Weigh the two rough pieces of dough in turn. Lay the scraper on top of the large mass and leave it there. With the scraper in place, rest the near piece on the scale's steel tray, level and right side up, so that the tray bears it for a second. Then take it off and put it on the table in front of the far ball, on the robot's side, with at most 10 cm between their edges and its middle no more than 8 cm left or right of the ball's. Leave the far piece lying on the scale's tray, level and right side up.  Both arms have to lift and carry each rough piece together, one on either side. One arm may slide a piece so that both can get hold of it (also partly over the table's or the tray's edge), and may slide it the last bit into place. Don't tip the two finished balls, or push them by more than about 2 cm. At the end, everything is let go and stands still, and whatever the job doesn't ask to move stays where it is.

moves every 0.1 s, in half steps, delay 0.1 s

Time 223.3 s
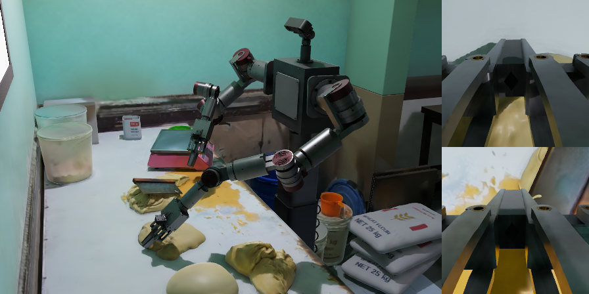C520 R465691705471579447413501549000e490662800 L432724601434575504466466587000e553642594

L516504538500510496500
L518504537500510496500
L519504539501510496500
L521506540500510496500
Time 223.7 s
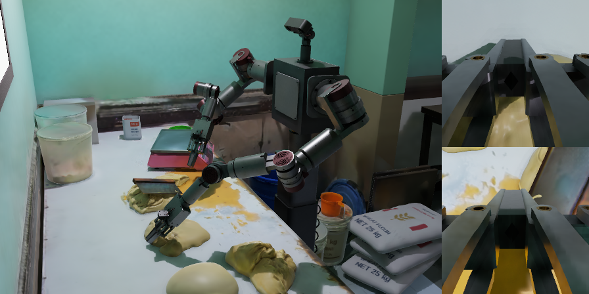C520 R465691705471579447413501549000e490662800 L435724609437577509472467590000e553642593

L521506540500510496500
L522506538500512496500
L523506536500512496500
L525504537500510496500
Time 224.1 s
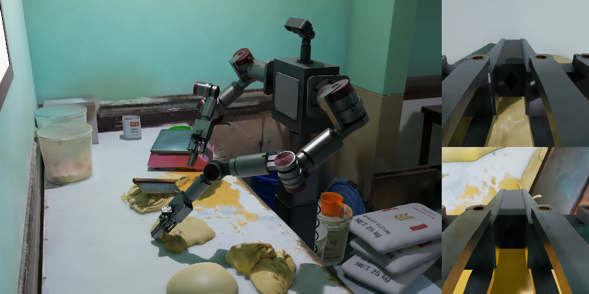C520 R465691705471579447413501549000e490662800 L438724616439578513478468592000e554642591

L526504538500510494500
L525506535500510496500
L500500500500500500500
L500500500500500500500
